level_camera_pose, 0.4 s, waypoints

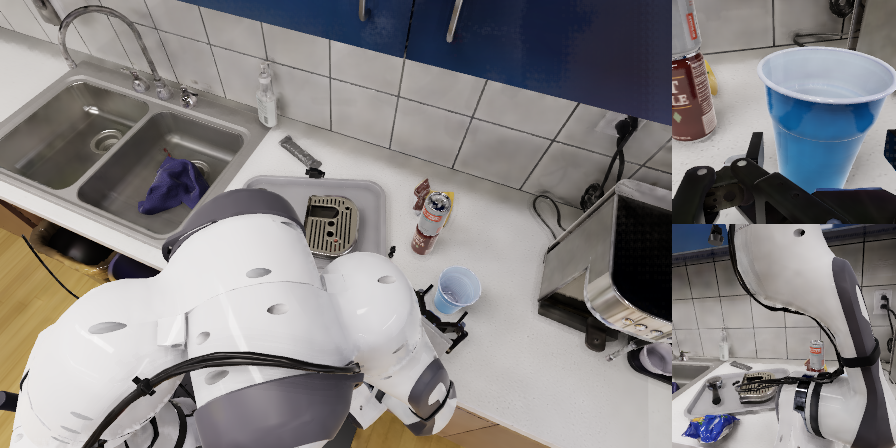R 253 804 307, 68 23 70, 72 -2 -69, 87. Camera 1003, 0 84 54, 100 0 0
R563701327568523570572498431087

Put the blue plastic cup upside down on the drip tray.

R568706331567524570572500431086
